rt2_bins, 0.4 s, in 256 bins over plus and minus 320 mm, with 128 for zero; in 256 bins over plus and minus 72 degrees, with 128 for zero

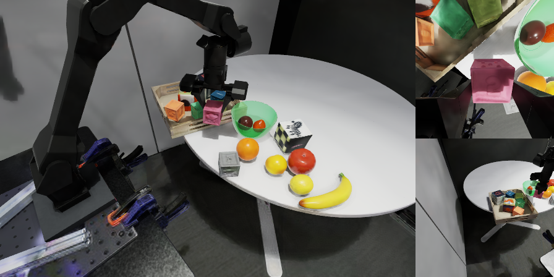R 421 -11 131, 0 1 -100, 57 -82 -1, 51. Camera 73 -383 501, 47 53 -70, 75 -66 0

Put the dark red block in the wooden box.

0 120 157 124 128 128 179 119
